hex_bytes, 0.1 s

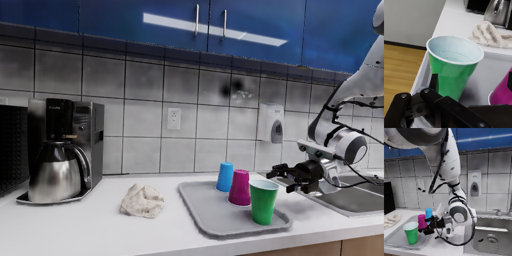R 292 196 617, -93 25 -27, -32 -17 93, 88. Camera 311, 0 4 100, 100 -5 0

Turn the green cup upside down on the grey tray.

7D47D480A7FE7FC835002
